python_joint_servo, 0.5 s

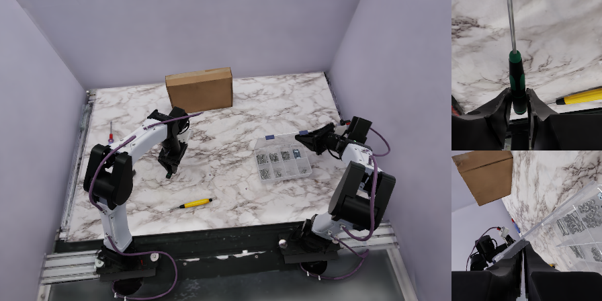R joints -30 87 47 -12 -53 49, 343 -328 141, 71 51 -48, -44 -21 -87, 0. L joints -28 116 88 -62 0 -4, 304 153 59, -2 2 -100, -40 -92 -1, 17. Camera -129 -25 949, 48 -3 -88, -9 -100 -2
right.servo_j([-0.521, 1.519, 0.814, -0.204, -0.919, 0.853])
right.gripper.move(0.000)
left.servo_j([-0.481, 2.025, 1.533, -1.088, 0.003, -0.068])
left.gripper.move(0.017)

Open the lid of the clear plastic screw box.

right.servo_j([-0.430, 1.741, 0.972, 0.022, -0.824, 0.983])
left.servo_j([-0.429, 2.068, 1.554, -1.063, 0.007, -0.348])
left.gripper.move(0.002)
